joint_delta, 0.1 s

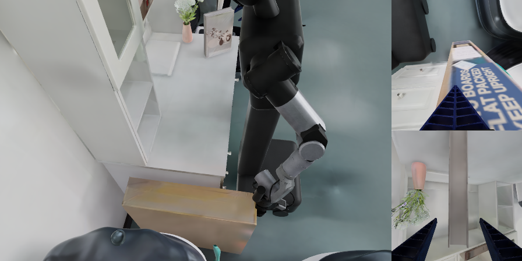R joints 31 -54 -42 -40 -138 103 -25, 116 -555 212, 78 46 -42, -50 87 0, 75. L joints 36 21 1 -72 46 31 -49, -73 389 -203, 1 0 -100, 7 100 0, 0. Camera 105 837 1069, 12 -56 -82, -99 -15 -4

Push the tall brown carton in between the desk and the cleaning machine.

R500500500500500500500501 L484501500484492497496500
